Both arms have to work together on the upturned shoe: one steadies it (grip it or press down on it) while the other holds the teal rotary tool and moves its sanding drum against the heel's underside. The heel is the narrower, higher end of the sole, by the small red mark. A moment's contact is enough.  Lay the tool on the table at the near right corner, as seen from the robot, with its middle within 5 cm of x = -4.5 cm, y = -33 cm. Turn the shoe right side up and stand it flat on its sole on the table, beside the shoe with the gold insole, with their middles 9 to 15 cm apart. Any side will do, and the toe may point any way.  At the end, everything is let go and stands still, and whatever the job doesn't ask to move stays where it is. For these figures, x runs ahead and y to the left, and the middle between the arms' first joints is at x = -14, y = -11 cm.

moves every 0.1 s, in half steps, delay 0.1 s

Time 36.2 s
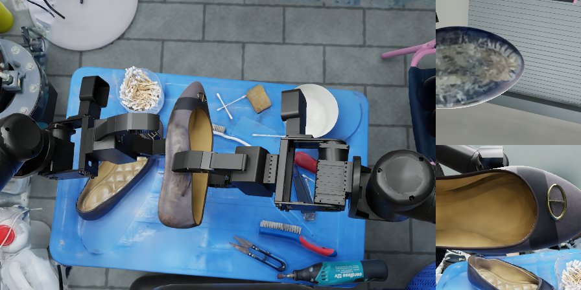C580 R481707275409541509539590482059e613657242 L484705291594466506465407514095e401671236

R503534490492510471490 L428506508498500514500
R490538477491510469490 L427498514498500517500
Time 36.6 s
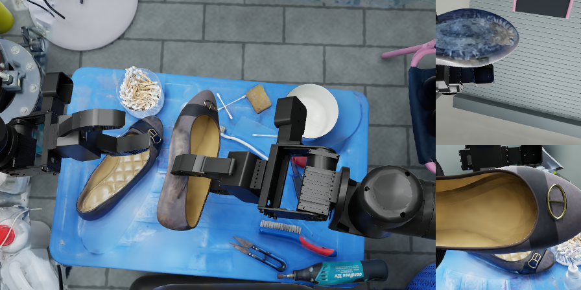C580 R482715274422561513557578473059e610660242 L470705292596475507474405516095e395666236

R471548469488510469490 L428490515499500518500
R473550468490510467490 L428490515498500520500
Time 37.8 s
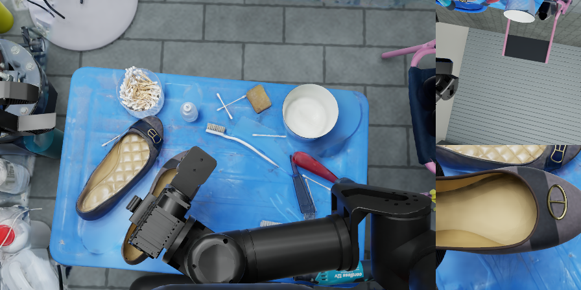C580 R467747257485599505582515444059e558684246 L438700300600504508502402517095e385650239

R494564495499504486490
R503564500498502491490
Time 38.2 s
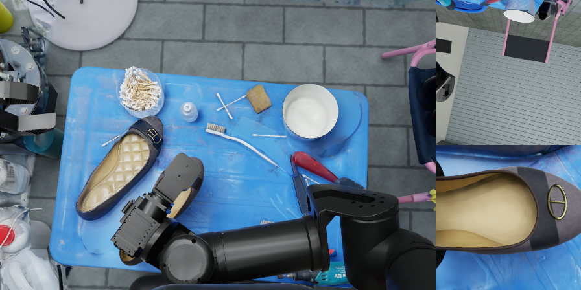C580 R466758256493600504581507442059e550684245 L438700300600503508502402517095e385649240

R502526499 L496504498
R503522500
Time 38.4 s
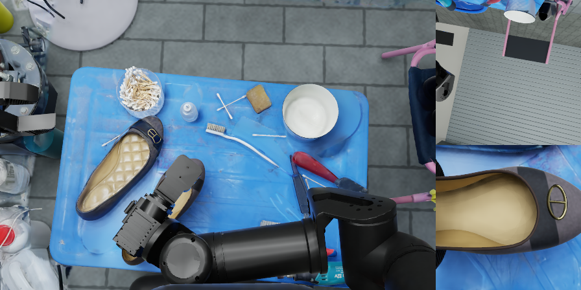C580 R466762256494600504581507442059e549685244 L438701299600504507503402517095e384648240

R500522500e492496506
R502522499e492496506
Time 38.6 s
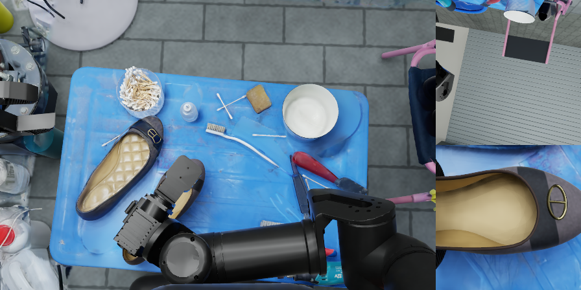C580 R466764256494600503581507442059e549685244 L438700299600504507503402517095e384648240

R501516504
R501516504
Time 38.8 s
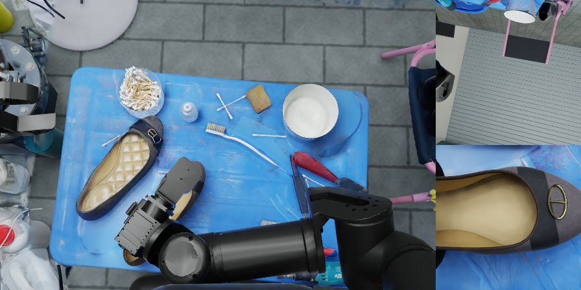C580 R466766255494600503581507442059e548684244 L438700299600504507503402518095e384648240

R501516502
R502518499
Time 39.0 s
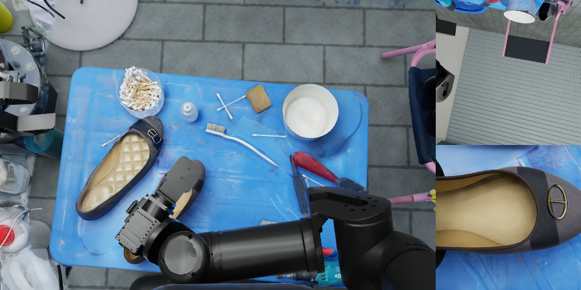C580 R466767256494600504581507442059e548684244 L438700299600504507503402517095e384648240

R502516499
R502510499 Le501490507
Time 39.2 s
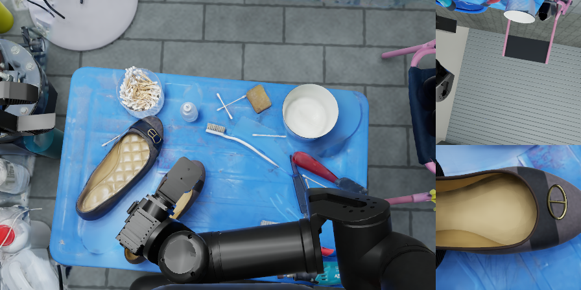C580 R466769256494600504581507442059e547685244 L438700299600504507503402517095e384648240

Le501490507
hold
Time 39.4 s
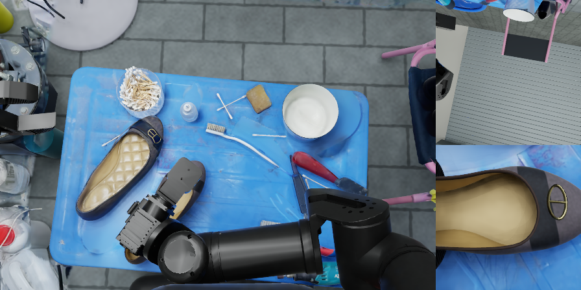C580 R466769256494600503581507442059e547685243 L438700300600504508502402517095e384647240

hold
hold
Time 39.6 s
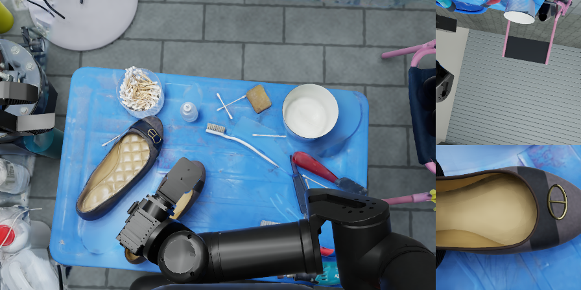C580 R466769256494600503581507442059e547685243 L437701299600504507503402517095e384647241

hold
hold
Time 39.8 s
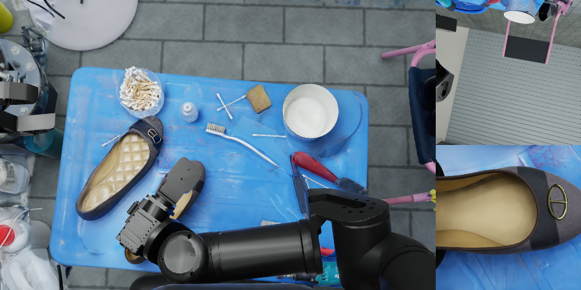C580 R466769256494600503581507442059e547685243 L438701299600504507503402518095e384647241

hold
hold
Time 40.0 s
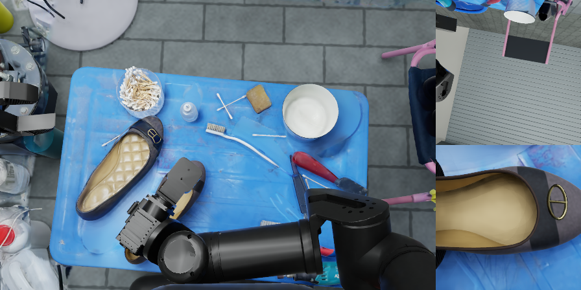C580 R466769256494600503581507442059e547685243 L438700299600504507503402518095e384646241

R502502499502500499523
R502502499502500499523
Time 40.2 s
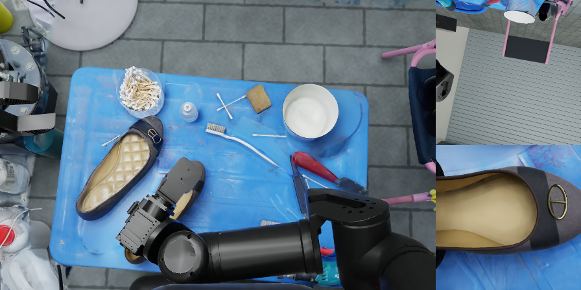C580 R466769256494600504581507442059e547685243 L438700299600504507503402518095e384646241

R502502499500500500520
R501502502500502500509
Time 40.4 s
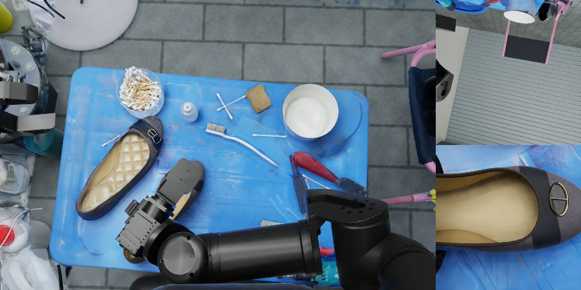C580 R466769256494600504581507442075e547685243 L438700299600504507503402517095e384646241

hold
hold
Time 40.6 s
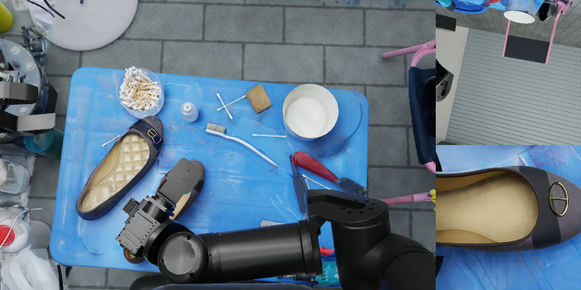C580 R466770256494600504581507442080e547685243 L438700299600504508503402517095e384646241

hold
hold
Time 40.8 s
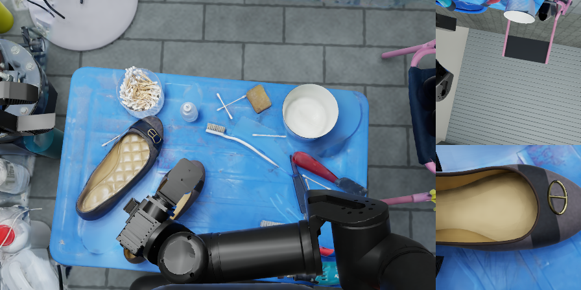C580 R466770256494600504581507441080e547685243 L438700299600504508503402517095e384646241

R500490500
R502480499
R502462499
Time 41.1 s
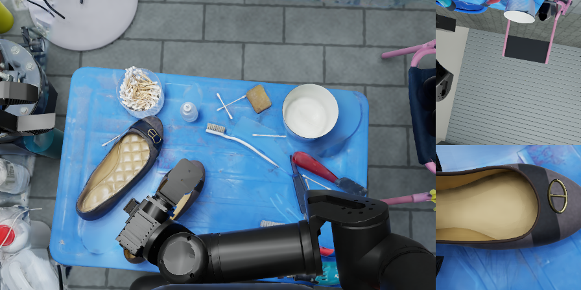C580 R466769255494600503581507441080e547685243 L438700299600504508503402517095e384646241

R504448502
R502436503
